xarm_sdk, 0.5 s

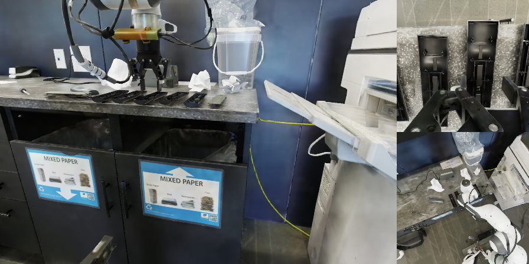R 732 45 39, 0 1 -100, 6 100 1, 57. Camera 26 -262 149, 92 19 -33, 20 -98 1
arm.set_servo_cartesian([731.7, 44.6, 38.9, 179.6, -0.2, 176.7])
arm.set_gripper_position(547)

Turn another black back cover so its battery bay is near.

arm.set_servo_cartesian([732.1, 41.6, 16.0, 179.6, -0.2, 176.7])
arm.set_gripper_position(548)
